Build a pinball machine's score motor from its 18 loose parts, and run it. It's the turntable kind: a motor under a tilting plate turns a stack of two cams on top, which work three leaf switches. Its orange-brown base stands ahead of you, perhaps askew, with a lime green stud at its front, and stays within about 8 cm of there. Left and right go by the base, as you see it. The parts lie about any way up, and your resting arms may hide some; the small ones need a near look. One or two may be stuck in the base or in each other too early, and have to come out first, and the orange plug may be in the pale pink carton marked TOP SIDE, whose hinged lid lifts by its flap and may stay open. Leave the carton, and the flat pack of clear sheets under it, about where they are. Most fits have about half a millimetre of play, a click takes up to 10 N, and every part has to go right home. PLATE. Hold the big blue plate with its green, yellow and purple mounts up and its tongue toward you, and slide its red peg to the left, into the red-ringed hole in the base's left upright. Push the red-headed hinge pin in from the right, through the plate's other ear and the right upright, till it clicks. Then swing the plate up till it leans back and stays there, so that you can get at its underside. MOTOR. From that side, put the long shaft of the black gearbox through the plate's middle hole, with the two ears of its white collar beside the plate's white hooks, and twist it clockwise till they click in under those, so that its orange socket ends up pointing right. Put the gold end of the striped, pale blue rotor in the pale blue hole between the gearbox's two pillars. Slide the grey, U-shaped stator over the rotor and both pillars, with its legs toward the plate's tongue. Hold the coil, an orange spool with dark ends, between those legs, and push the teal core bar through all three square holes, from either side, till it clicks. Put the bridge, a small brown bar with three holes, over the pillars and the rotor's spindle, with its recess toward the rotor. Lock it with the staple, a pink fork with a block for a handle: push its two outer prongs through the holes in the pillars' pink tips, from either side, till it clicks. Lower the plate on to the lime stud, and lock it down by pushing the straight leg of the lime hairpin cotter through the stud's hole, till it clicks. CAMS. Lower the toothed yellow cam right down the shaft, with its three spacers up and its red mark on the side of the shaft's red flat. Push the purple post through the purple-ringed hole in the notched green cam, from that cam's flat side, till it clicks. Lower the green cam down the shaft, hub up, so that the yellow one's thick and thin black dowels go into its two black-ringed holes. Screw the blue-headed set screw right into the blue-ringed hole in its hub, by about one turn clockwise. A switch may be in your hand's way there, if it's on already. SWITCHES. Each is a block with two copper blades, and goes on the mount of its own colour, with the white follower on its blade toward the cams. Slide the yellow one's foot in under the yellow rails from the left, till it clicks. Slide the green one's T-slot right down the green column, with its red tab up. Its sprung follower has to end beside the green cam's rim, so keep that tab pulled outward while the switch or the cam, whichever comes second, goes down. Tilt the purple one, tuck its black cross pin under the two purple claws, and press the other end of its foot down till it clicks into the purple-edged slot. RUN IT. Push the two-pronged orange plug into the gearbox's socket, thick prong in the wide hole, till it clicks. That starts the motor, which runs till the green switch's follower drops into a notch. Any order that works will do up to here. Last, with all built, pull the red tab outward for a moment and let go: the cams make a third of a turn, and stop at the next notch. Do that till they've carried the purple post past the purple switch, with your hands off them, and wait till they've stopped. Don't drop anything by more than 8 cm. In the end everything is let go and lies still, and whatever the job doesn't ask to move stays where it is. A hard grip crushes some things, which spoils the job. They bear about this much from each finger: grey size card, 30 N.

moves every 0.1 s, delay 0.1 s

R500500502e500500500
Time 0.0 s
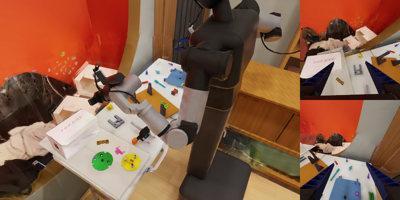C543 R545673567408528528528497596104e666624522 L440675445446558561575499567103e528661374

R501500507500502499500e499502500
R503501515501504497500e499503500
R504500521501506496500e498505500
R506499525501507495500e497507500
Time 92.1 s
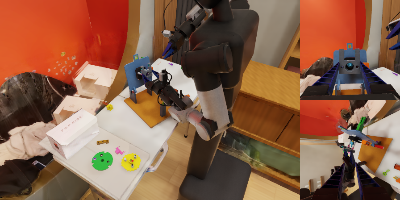C543 R521664514429549449527585545035e617584565 L498677498442473576579502561064e566666389

L496501505e488503500
L496502504e486504499
L500500504
hold
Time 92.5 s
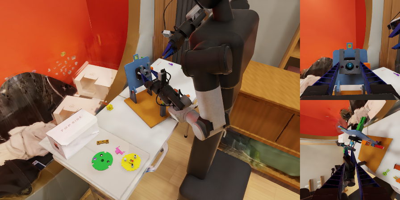C543 R521664514429549449527585545035e617584565 L496677500441473576579503561064e563667389

hold
hold
L496501504
L493503508
L492503510
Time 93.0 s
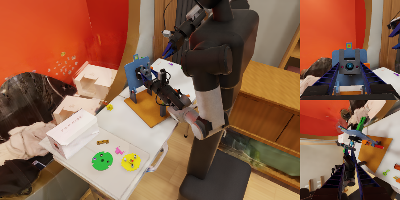C543 R521664514429549449527585545035e617584565 L496677501442473577579503561064e562668390

L493503508
L494502506e486503503
L497501503e486502499
L499501504
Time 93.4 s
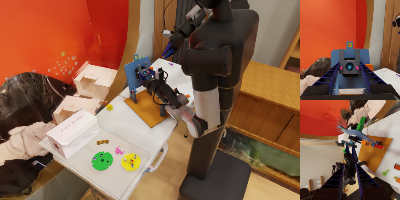C543 R521664514429549449527585545035e617584565 L493678504441473576579502562064e558669393

L498501505
L496501505
L496502505
L497501503e489501501
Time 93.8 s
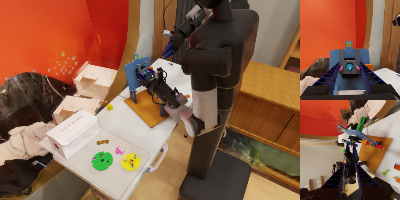C543 R521664514429549449527585545035e617584565 L492679506442473577579503561064e556669393

L498500501e490501499
hold
hold
hold
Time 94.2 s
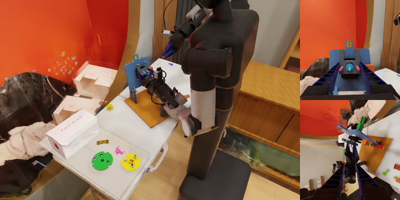C543 R521664514429549449527585545035e617584565 L492679506441473576579503561064e553670393

L500500501500500500514
L500500501500500500513
L500500501500500500511
hold
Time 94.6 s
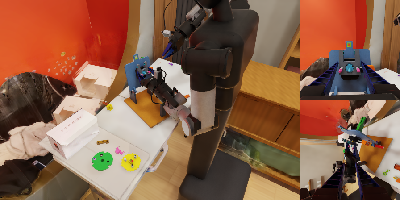C543 R521664514429549449527585545035e617584565 L492679506442473576579503561075e553670393

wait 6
R492508510497507496494 L504502494
R485516521494513493494 L508504489
R478528533490521489500 L513508482499501500500
R474537542487528485500 L517510479
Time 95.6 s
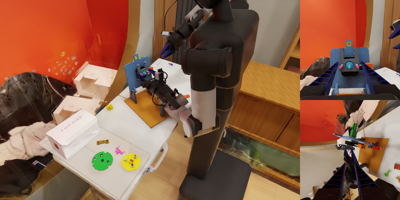C543 R517669520426551456539585534030e615587565 L494680504442473577579503561075e554669390

R478542542484532482500 L518518481491507499500
R481542539481533482500 L519524485484512498500e489487459
R488543533478535481500 L522522485479518498465e480482452
R493543530477536480500 L529520489476524497465
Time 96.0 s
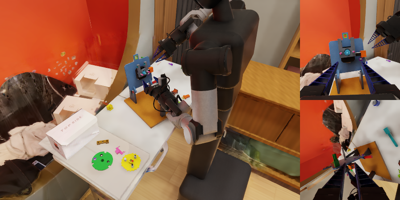C543 R509685537426563477566574487030e610597567 L502689496452488587586511549069e551665378

R500539523475536480500 L530509491476526497479
R503534518475536481500 L531499494477528498500
R506529511475535481500 L531488497479529499500
R507525506475535481500e486508499 L530483498479529500500
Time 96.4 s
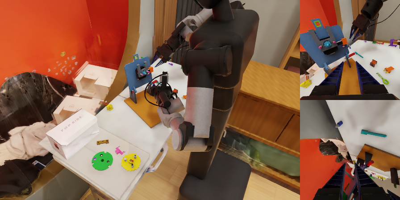C543 R509701546438578489560538429030e607608567 L515695492490525596598516506041e536655364

R507519503476535480500e485505499 L525481498477528503500
R508515500477535480500 L519482496476527505500
R505508499478537480500 L509487495474525507500
R503504500480536479500 L501493494472523510500
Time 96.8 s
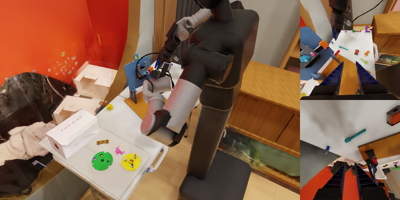C543 R513709547458590487516493402030e601611567 L526691489525558578592512462041e509646370

R497501503484537479500 L496499497474518509500
R494501507487539478500 L496502500478515508500e470489562
R490512509493537474500 L498505500484510505500e485494545
R488525513497535470500 L499503501490507503500
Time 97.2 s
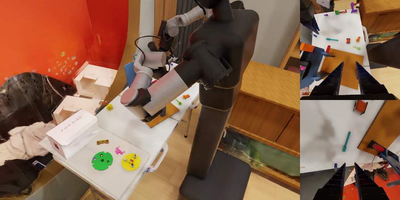C543 R513711549481597483455476414030e589613564 L526691487533583545578503437041e491640393

R495536505501522474500 L499503499495503502500
R504541502503510479500
R508533498502504486500
R504521499501502494500
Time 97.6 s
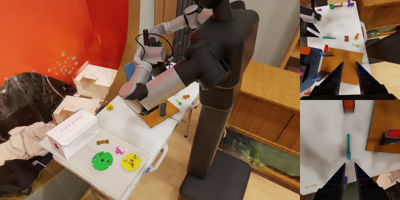C543 R512725549511598485429497430030e566623551 L526692487533587538575500434041e489639400

R503510501
R503504498
R502501499
R502501499
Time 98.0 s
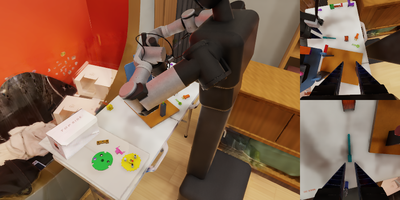C543 R512729550514598486428500431030e562626546 L526692487533587538575500434041e489639400

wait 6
R501505499
R502511498
R502515497
R502516497
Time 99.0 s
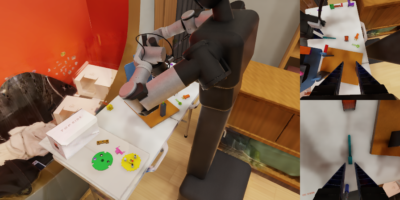C543 R513732549514598485428500431030e562628545 L526692487533587538575500434041e489639400

R502512498
R501509498
R500505499
R500502499
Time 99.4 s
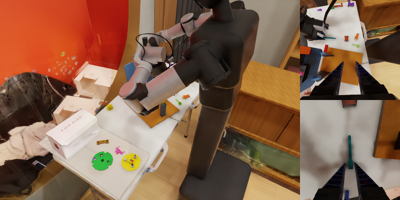C543 R514736548514598485428500431030e562631543 L526692487533587538575500434041e489639400

R499501500500499500470
R499500500500499500470
R499500499500499500484
R499500499500499500487
